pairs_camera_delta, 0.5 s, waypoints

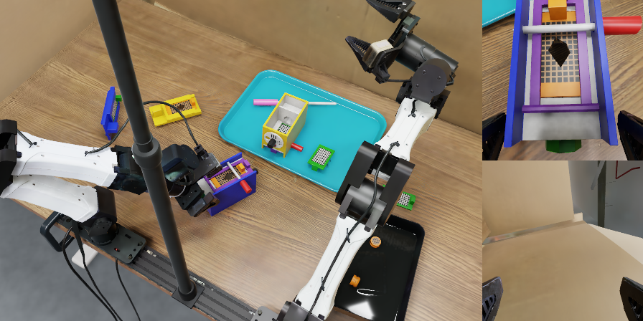R 234 -272 936, -79 -58 19, 23 -58 -79, 90. L -87 65 1144, 54 14 83, 53 71 -47, 89. Camera 1067, -1 -56 -83

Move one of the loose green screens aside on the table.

R: position x=-1 y=+0 z=-4 rotation rx=+0.1 ry=-0.1 rz=+0.4 | L: position x=+3 y=-64 z=-47 rotation rx=+0.2 ry=-2.0 rz=-5.7 grip=+1
